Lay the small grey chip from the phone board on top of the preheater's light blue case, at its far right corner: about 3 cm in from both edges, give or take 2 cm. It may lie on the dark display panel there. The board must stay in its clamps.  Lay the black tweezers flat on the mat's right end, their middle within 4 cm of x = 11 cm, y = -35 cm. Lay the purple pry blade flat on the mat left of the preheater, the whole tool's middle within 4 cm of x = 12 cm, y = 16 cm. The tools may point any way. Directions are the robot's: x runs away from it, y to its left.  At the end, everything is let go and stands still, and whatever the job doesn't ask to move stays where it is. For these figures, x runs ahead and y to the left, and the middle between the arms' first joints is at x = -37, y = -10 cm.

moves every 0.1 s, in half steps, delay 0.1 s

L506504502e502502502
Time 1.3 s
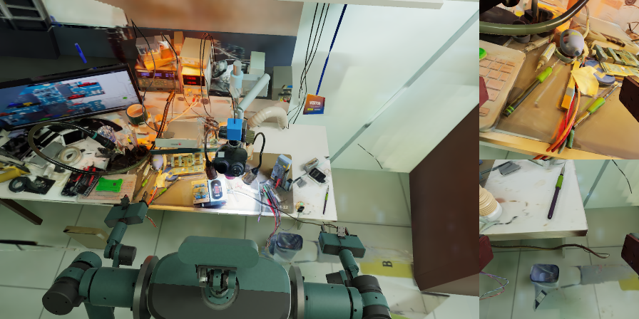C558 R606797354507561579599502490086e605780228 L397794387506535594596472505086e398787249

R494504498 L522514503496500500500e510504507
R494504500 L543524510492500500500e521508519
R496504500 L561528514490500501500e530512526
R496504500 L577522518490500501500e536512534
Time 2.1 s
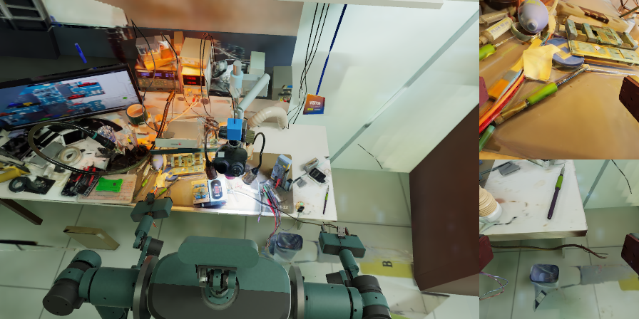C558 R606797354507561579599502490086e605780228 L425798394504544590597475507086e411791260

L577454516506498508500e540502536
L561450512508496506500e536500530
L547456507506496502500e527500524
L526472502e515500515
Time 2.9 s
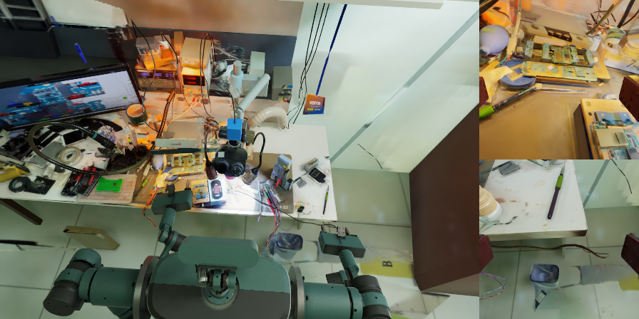C558 R606797354507561579599502490086e605780228 L441788398500539592597479509086e420791270

L498500496
hold
L510508499498498502500e502500502
L538528500494498508500e513500515
L566542500491496517500e522498531
L578540497491494523500e529498542
L576528496495492524500e531496542
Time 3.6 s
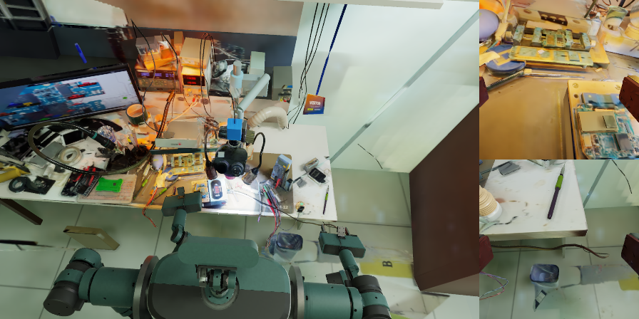C558 R606797354507561579599502490086e605780228 L455796397491544589599493513086e424791275

L560512495501492522500e526494537
L536500498503496514500e515496523
L512496499e506498508
hold
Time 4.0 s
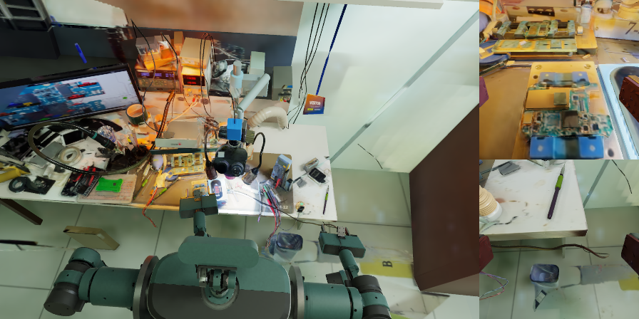C558 R606797354507561579599502490086e605780228 L462797396485543589599501516086e427790280

hold
hold
hold
L502502502500500500460
L502504506502500500460
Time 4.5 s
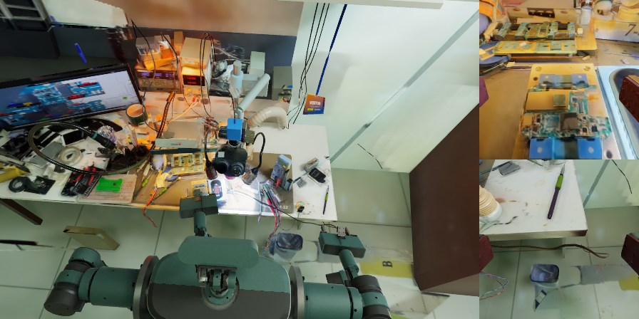C558 R606797354507561579599502490086e605780228 L462797397485542589599500516063e427790280

L502504506502500500460
L504504506500500500467
L504506504500500500479e512496495
L502506504500500500492e510496493
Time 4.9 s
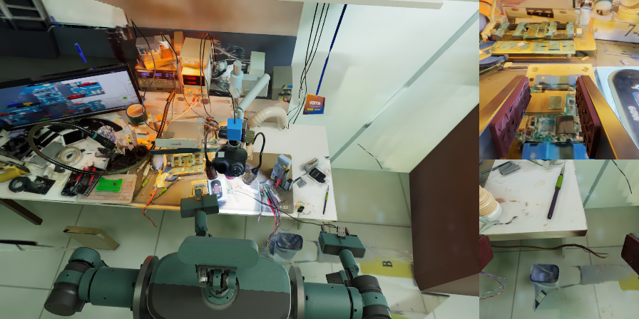C558 R606797354507561579599502490086e605780228 L463798398485541590599500516023e428790280

L502504504
L502504502
L502506502
L500508502
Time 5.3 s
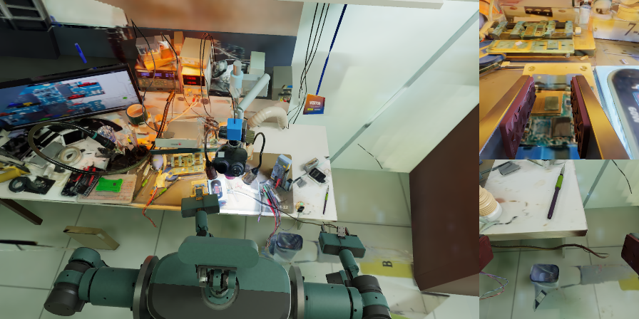C558 R606797354507561579599502490086e605780228 L463799398485542590599500516022e429790280

L500508500
L500508500
L500506500
L500506500
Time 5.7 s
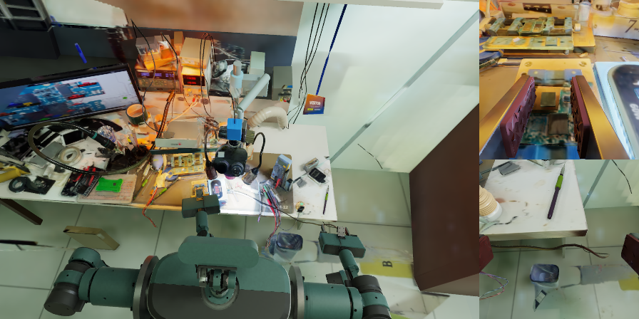C558 R606797354507561579599502490086e605780228 L463801398485542589599500517022e428790280

L500508500
L498508500
L500500500
L500500500
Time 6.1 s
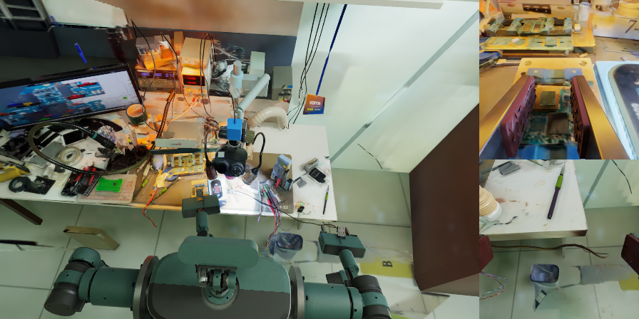C558 R606797354507561579599502490086e605780228 L463801399485541590599500516022e428790280

hold
hold
L500502500500500500486
L500500500500500500486
L500500500500500500495
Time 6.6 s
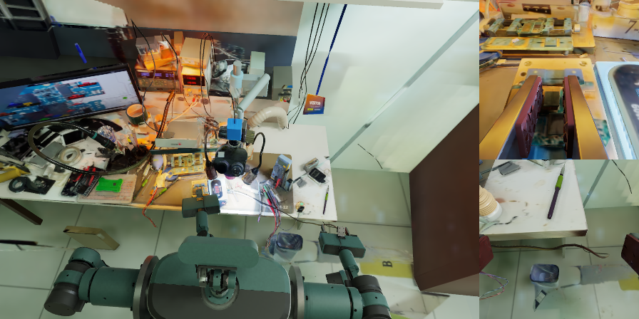C558 R606797354507561579599502490086e605780228 L463801399485541590599499516009e428790280

hold
hold
hold
L500490500
L500480500
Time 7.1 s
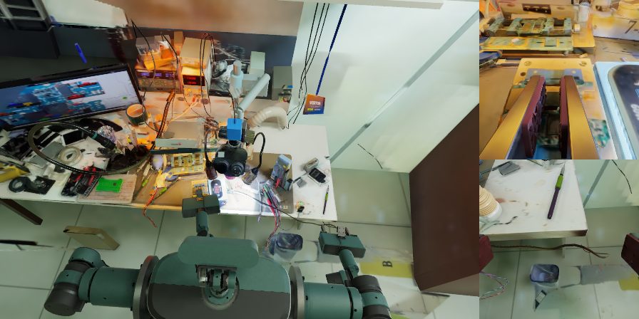C558 R606797354507561579599502490086e605780228 L463800399485541590599500516009e429790280

L500474500
L502468500
L502482500
L500496500
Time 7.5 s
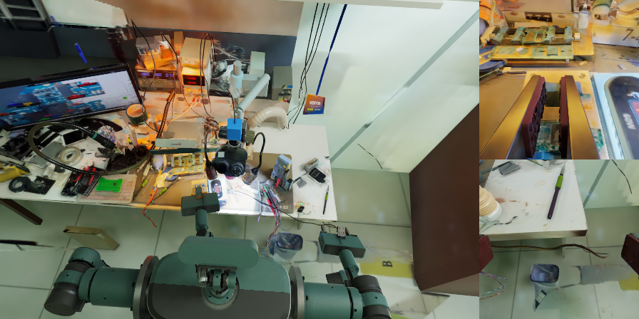C558 R606797354507561579599502490086e605780228 L463795399485541590599500516009e430789281

hold
hold
L531504510500508500500e505498512
L594512533500522500500e518492539
L635518544500532500500e527486558
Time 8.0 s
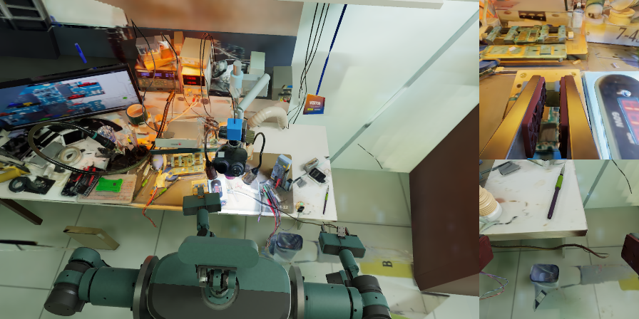C558 R606797354507561579599502490086e605780228 L472798401492542590600501509008e431789283

L608514534500526500500e521488547
L547504513500512500500e509494521
L508500504
hold
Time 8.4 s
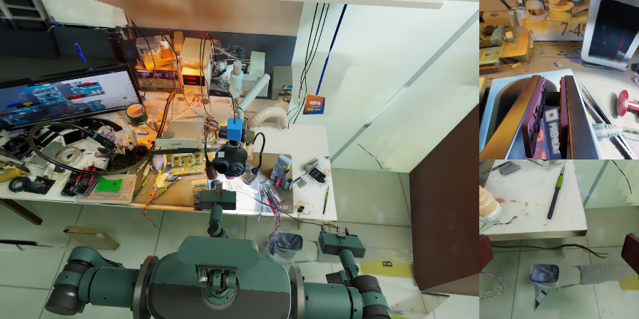C558 R606797354507561579599502490086e605780228 L486800406503542591600500497008e434787290

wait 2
L500502502
L500506504
L500508506
L500510506
L500510504
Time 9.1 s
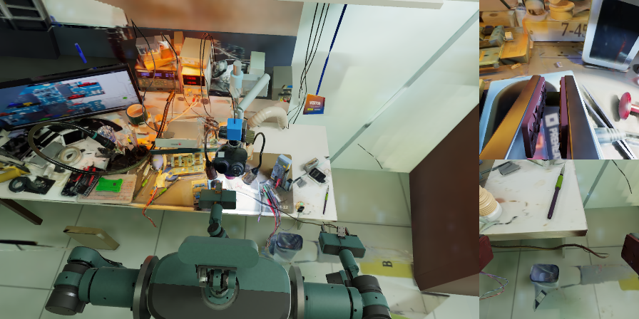C558 R606797354507561579599502490086e605780228 L486801407503542591600500497009e434787291

L500510502
L500506502
L500504502
L500502500500498500507
